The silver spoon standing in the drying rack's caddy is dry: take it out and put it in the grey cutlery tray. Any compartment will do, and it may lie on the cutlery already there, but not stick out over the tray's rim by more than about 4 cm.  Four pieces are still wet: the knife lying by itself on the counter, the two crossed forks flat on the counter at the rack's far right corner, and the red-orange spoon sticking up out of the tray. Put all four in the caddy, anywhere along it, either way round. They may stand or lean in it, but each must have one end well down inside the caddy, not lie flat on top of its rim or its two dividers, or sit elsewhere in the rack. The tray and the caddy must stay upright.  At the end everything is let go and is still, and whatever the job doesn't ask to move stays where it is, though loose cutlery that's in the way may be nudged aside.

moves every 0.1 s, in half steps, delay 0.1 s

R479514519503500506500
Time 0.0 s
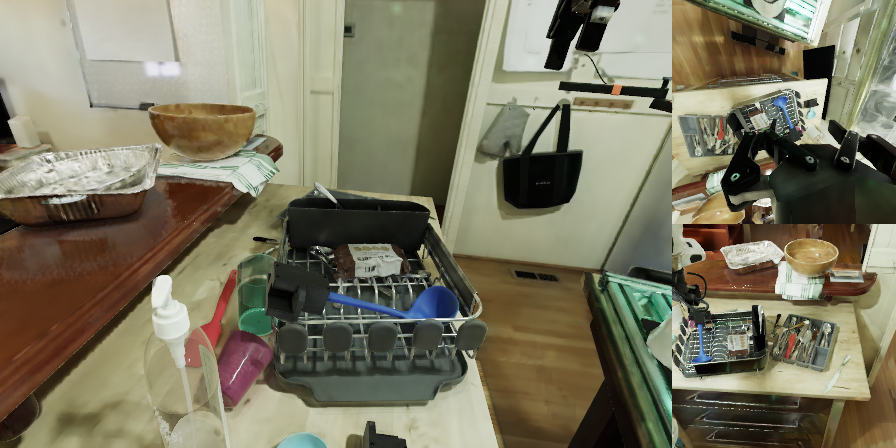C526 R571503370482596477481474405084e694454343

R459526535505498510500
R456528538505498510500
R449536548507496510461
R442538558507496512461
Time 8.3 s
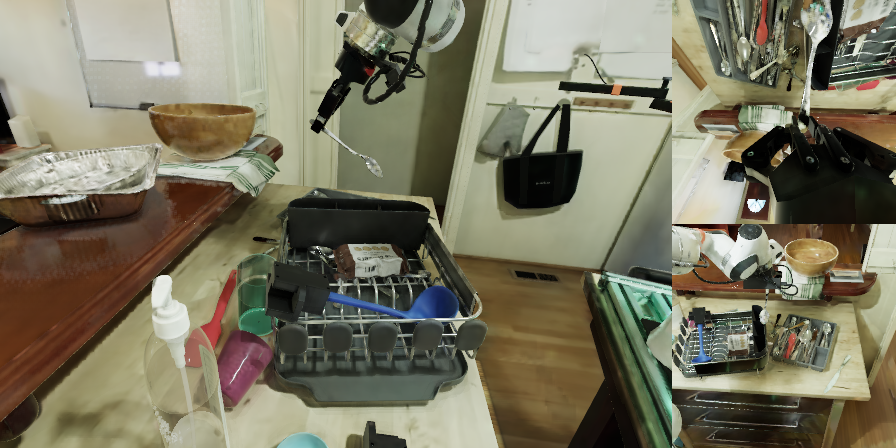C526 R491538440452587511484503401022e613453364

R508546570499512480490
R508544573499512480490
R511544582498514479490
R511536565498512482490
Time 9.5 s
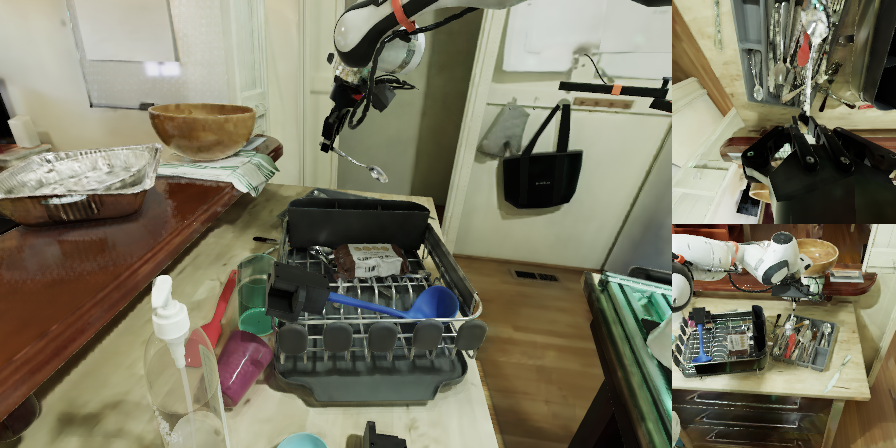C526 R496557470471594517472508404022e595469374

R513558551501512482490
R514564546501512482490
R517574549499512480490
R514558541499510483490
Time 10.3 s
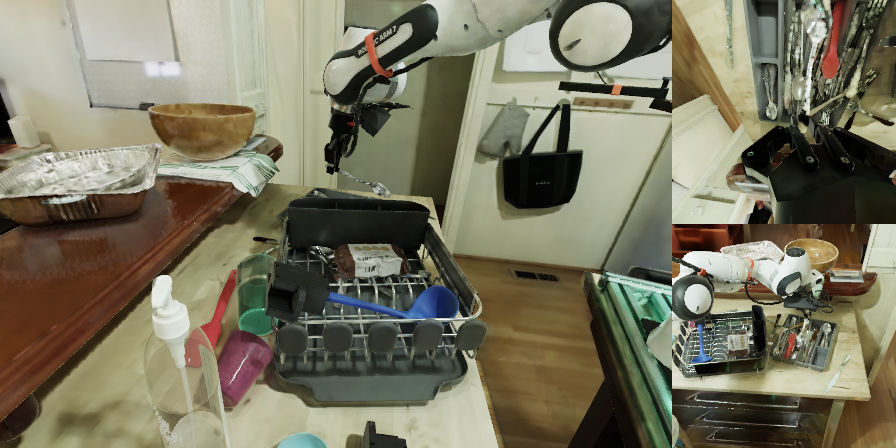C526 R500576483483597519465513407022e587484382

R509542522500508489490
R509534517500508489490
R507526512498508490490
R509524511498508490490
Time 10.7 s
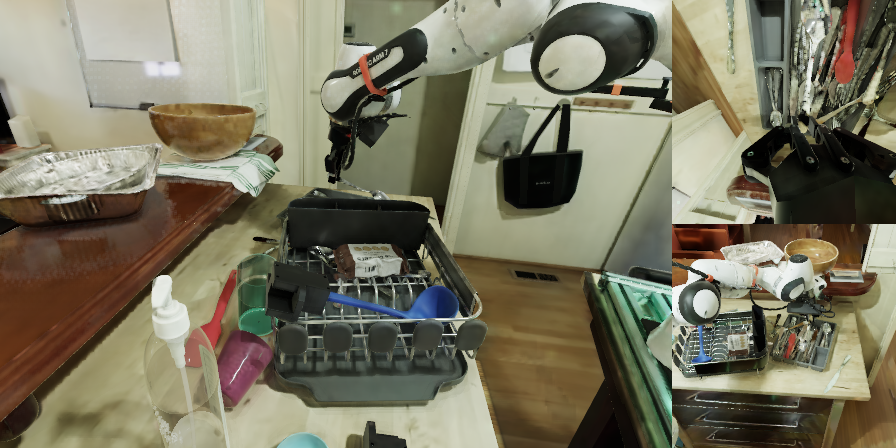C526 R501583487487597520464515408022e585490385

R509522511498506490490
R509522511498506490490
R509520508498506490490
R509520508500506492490
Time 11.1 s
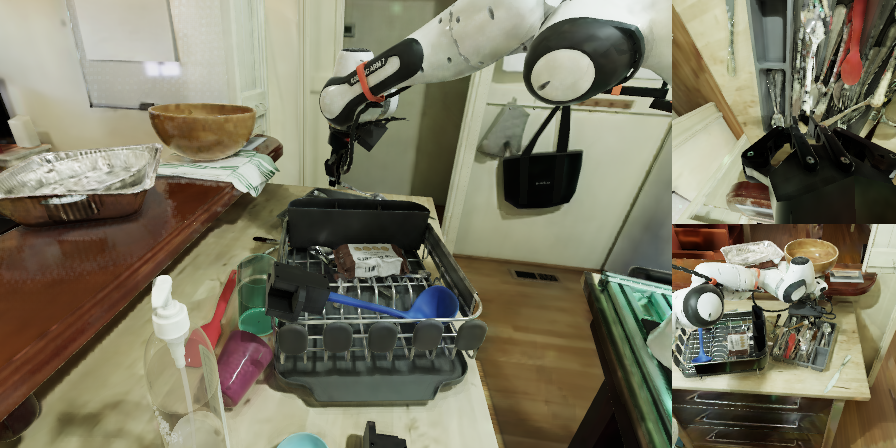C526 R502586488489597520463515408022e584493387

R507520507500506492490
R509516505498506493490
R507510504498506493490
R507504501498506493490
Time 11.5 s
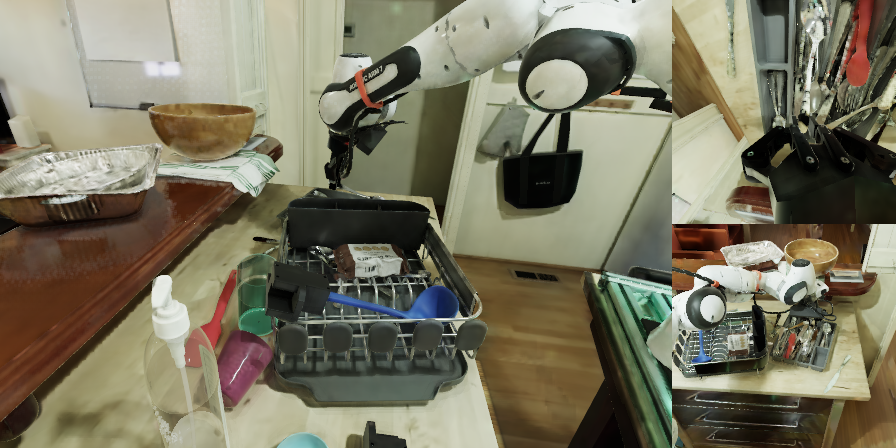C526 R502589490491597521462516409022e584495388

R507502498498504493490
R506500497498504493490
R507500496498504493490
R506500497498504496490
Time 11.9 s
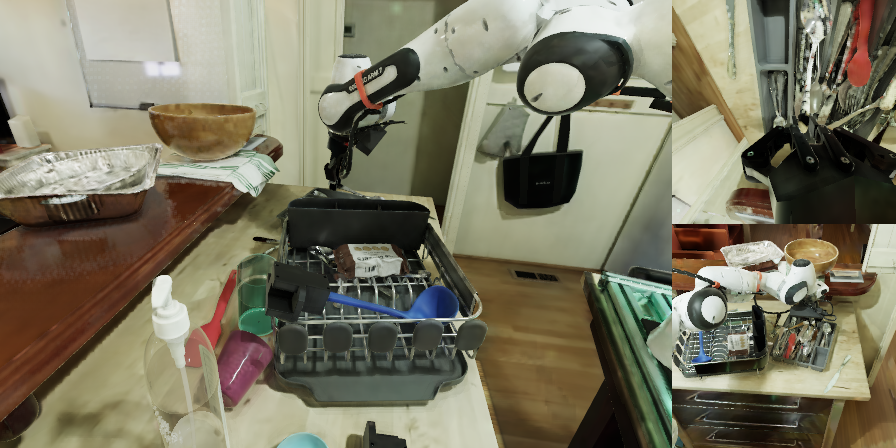C526 R502589490492598521462516409022e584496388

R503502500
R504502501
hold
hold
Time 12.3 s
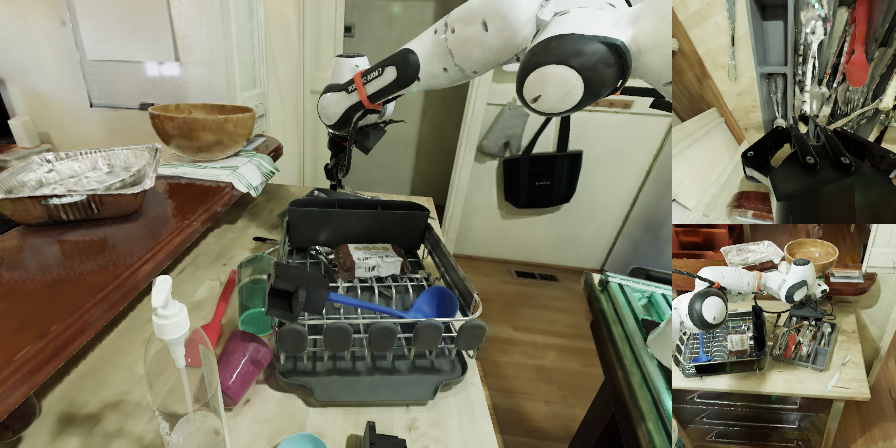C526 R503589490494598520461516409022e584496389

hold
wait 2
R499510499498498493490
R499524499495496487490
R497544500497496489490
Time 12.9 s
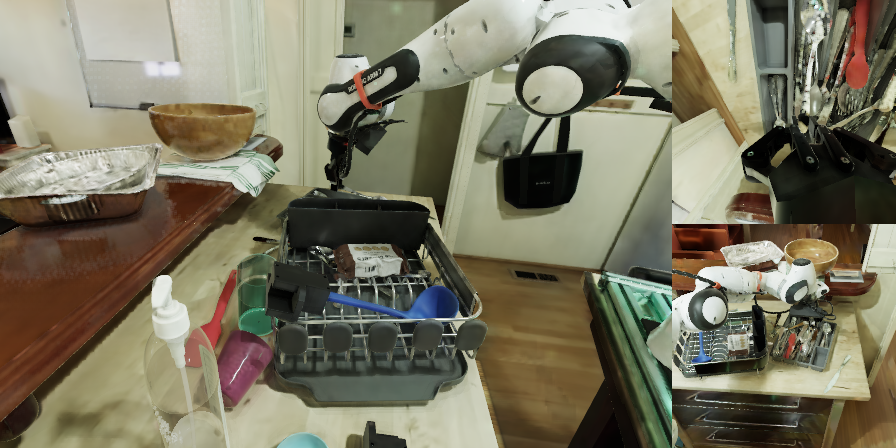C526 R503590489496598519461516409022e583497389

R495560506500496494490
R496566507
R496562507
R492538509
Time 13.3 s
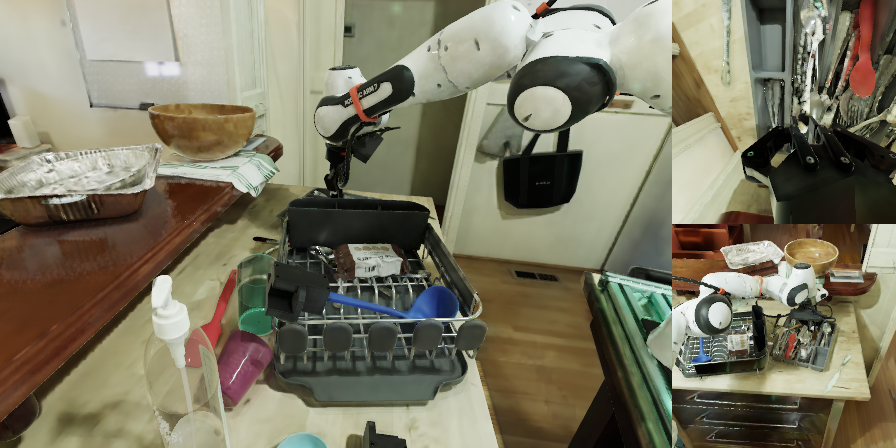C526 R504597488500599517463516408022e583503391

R489518509
R488502507503500503516
R488496507502500504516
R490498507502500504516
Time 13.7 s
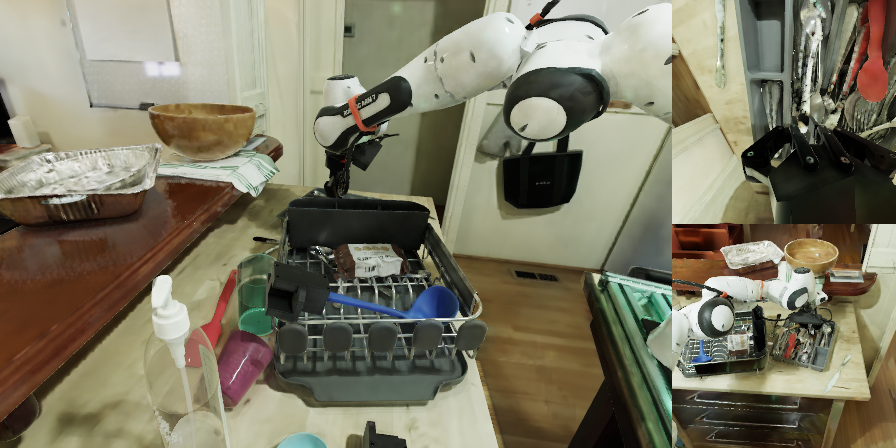C526 R504601489500598517464516408026e582505392

R495500506503500503509
R496504504
R496504502
R496504502
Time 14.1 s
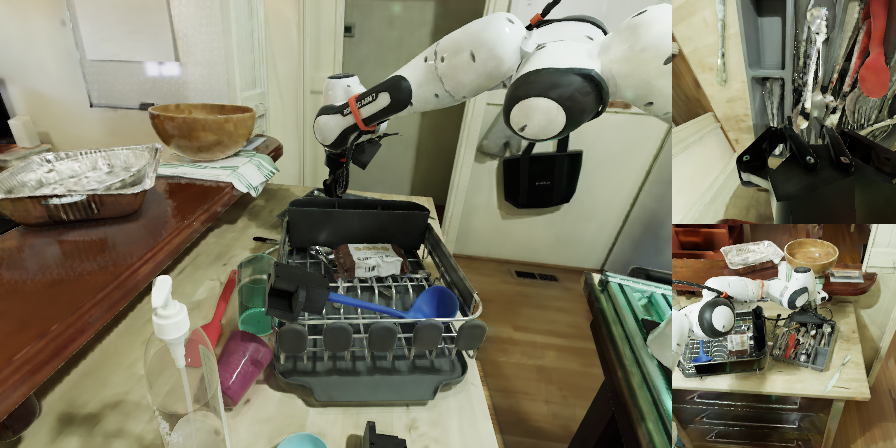C526 R503601489500598518463517408038e582506392

hold
hold
hold
hold
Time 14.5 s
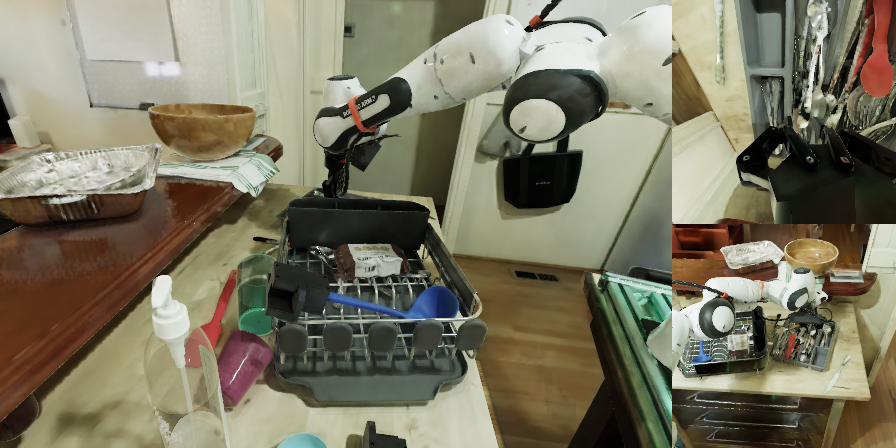C526 R503601490499598519463517408038e582506392

R501470499
R500442497
R484422476496494504500
R472410454493488507500
R460430429489482509500
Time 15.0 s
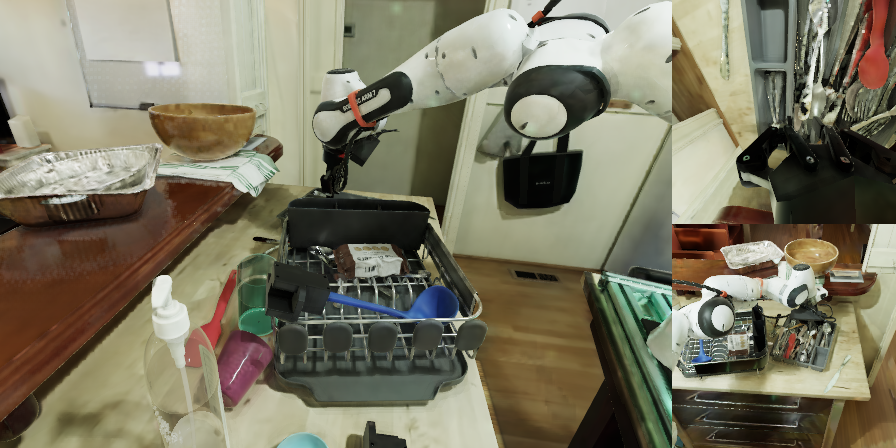C526 R500596490497598521464518408038e583504392

R455458408485478510500
R460482402483476509500
R460496402483476509500
R457498405485474513500
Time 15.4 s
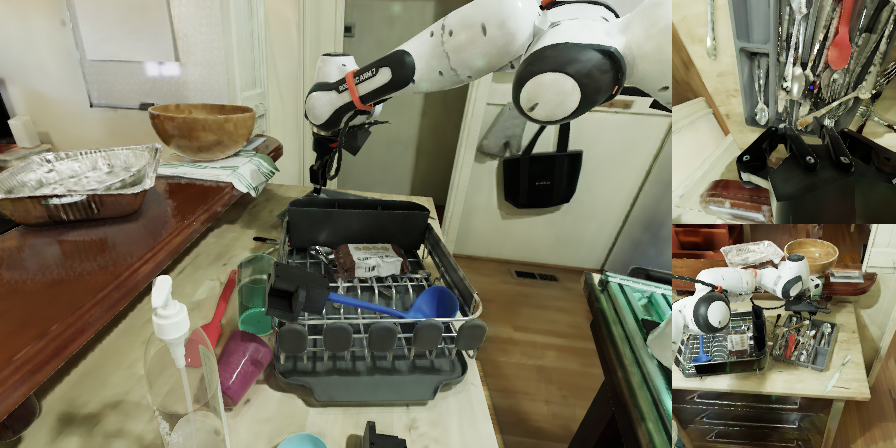C526 R491589481490598517471513405038e583500389

R456498409485476513500
R456496409486476515485
R455496408486476515485
R456496412486476515488
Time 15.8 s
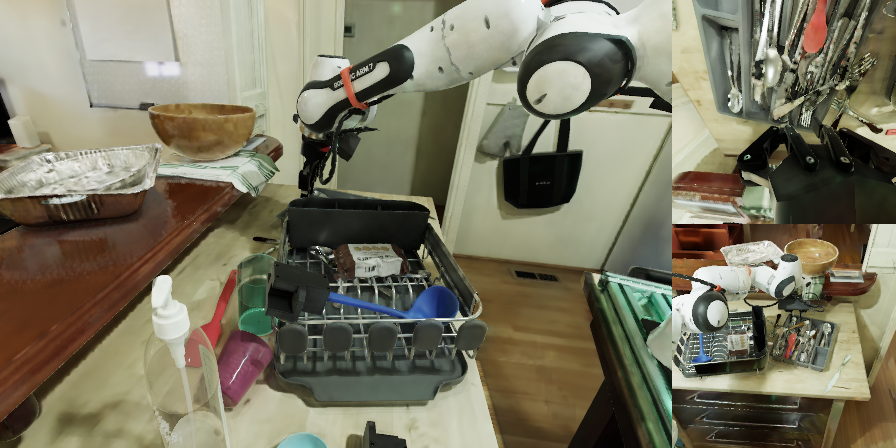C526 R482590470482598511480507402030e582498387

R458502411486476515500
R462504418488478513500
R468506426489482512500
R475504436492484509500
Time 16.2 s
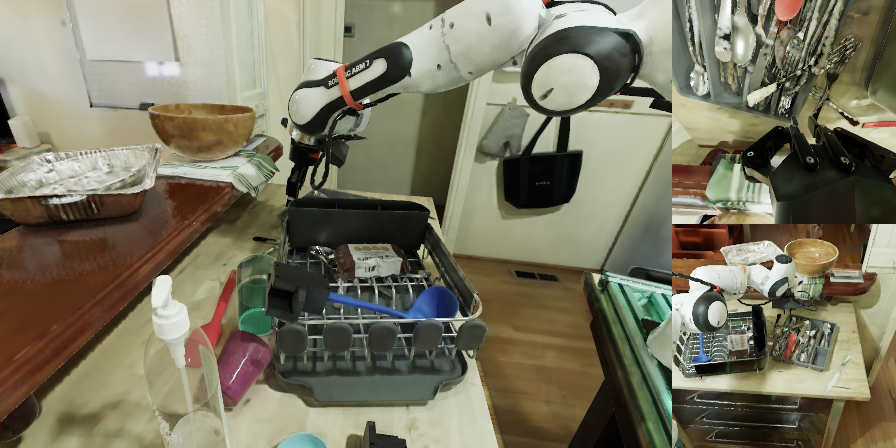C526 R473591459475597504490502401023e581498386

R489502454493488507500
R492502459495490506500
R493504463494490503500
R495506465494490503500
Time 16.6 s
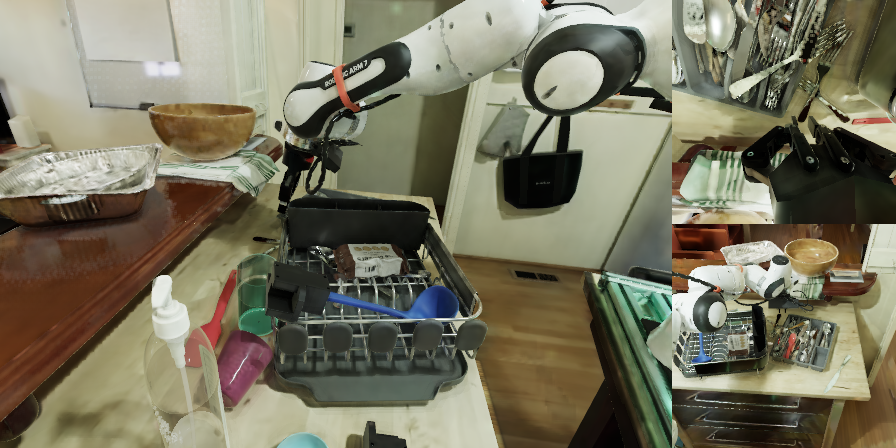C526 R469592454472596501494499400023e581499385

R493506466496490504500
R493506469496492504500
R492508471496492504500
R493510472496492504500
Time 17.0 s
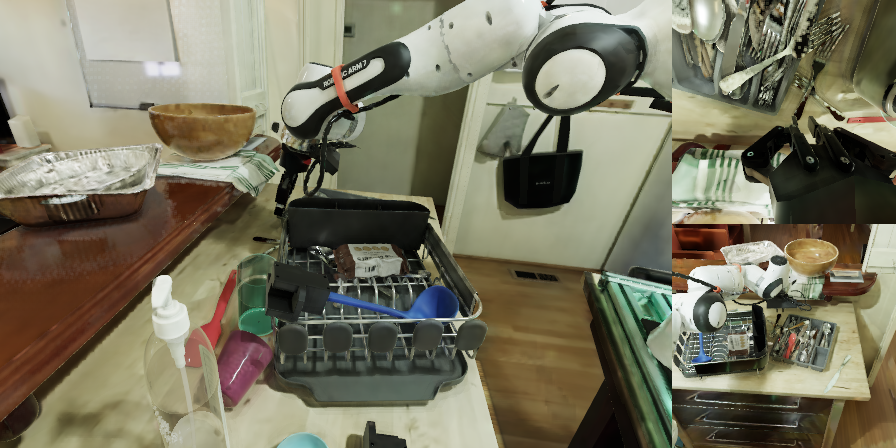C526 R467593451471596499496498400023e581499384

R495510473497492503500
R496510477497492503500
R499508483497494503500
R502506486497494503500
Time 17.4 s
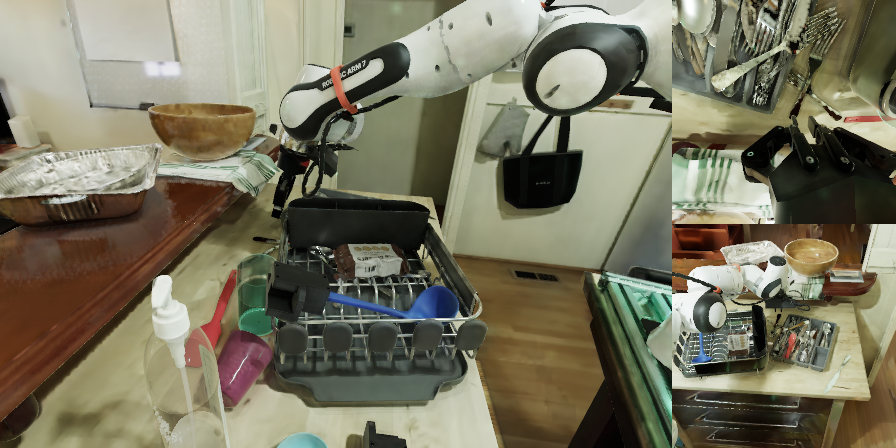C526 R466593449470595498497497400023e581499384

R502506489
R502506489
R502506489
R504504490
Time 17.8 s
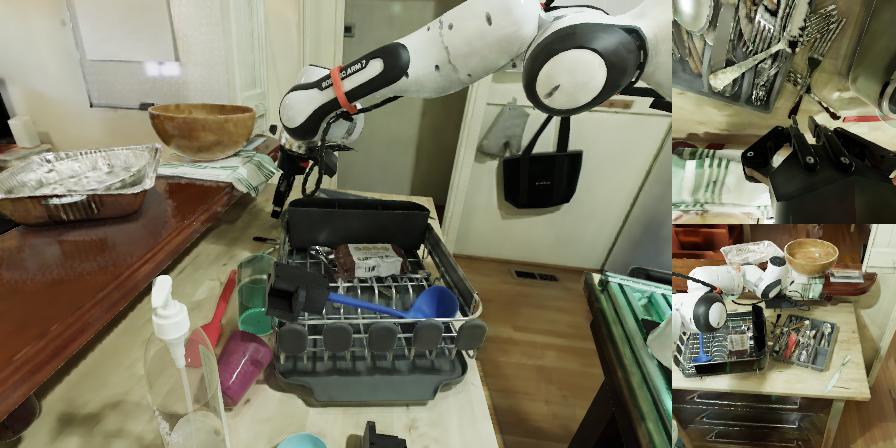C526 R466594448470595497498497400023e580499384

R504502493
R503500494
R504496496
R504494498
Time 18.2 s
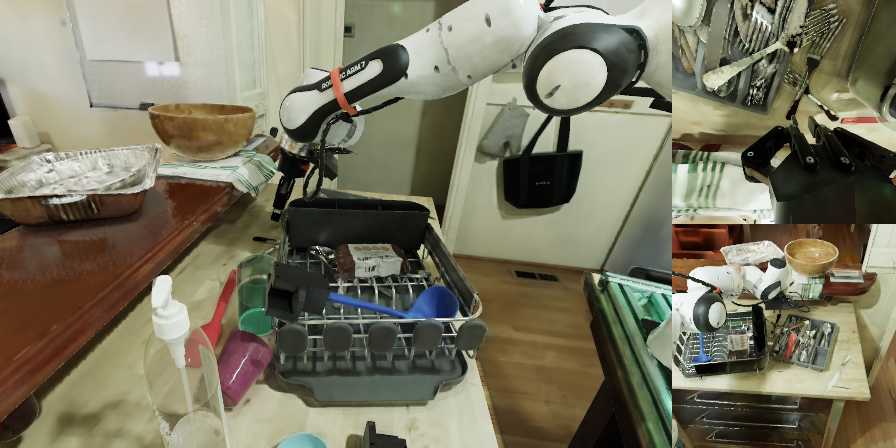C526 R466595447469595496500496400023e580499384

R504494501
R504494501
R506494500
R504496498
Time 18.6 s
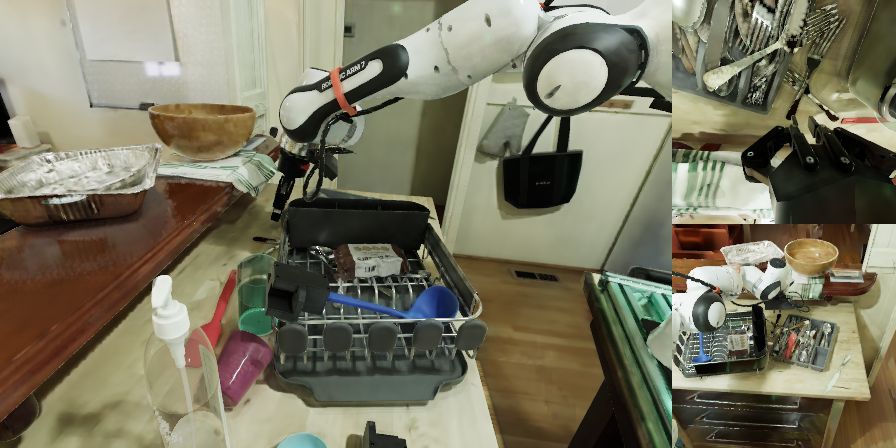C526 R466595447469595497500496400023e580499384

R503496497
hold
hold
hold
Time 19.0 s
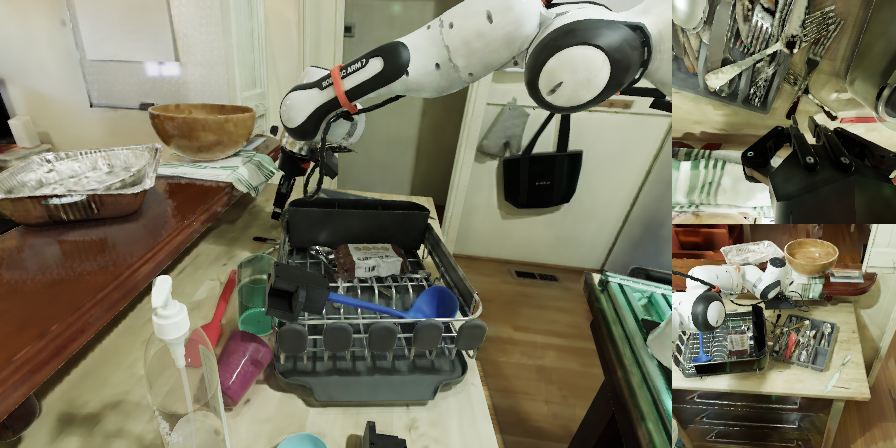C526 R466594447469595497500496400023e580498383

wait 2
R492524500
R483544501
R476566502497500500500
R469584504
R465584505
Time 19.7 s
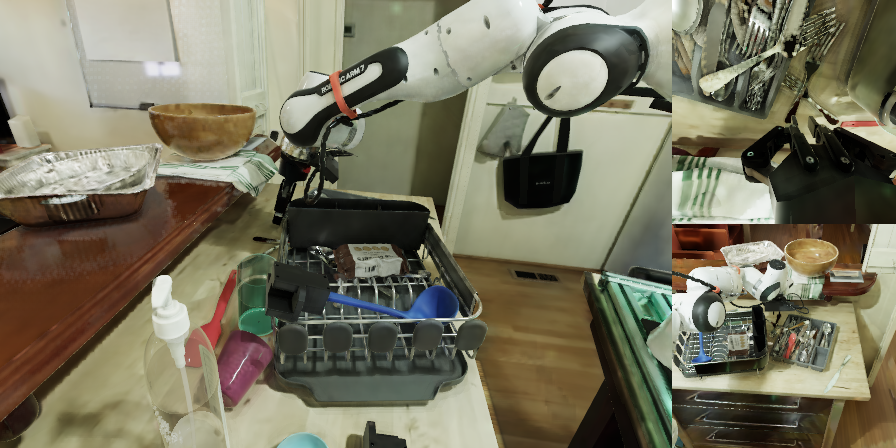C526 R467598446470595496500496400023e580500383

R466578510
R469562512497504506500
R471550514499504507500
R472534515499504507500
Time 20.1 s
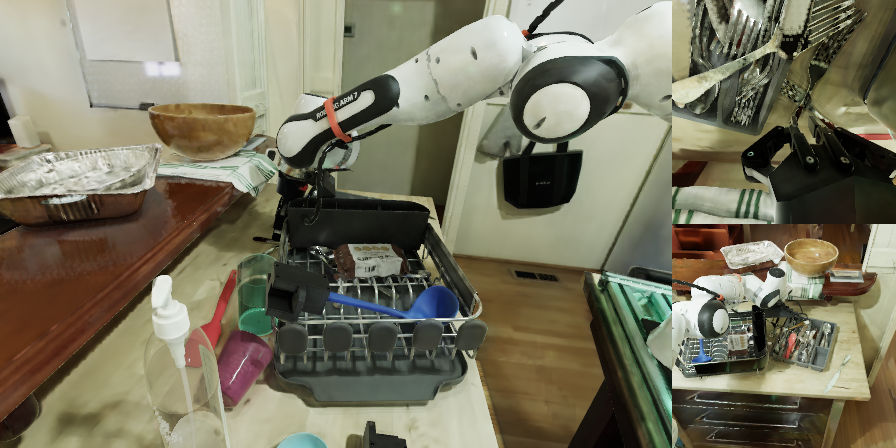C526 R466608445472596495501496400023e578508384

R474524514499504507500
R474518514499504507500
R475518512499504507500
R476518511499504507496
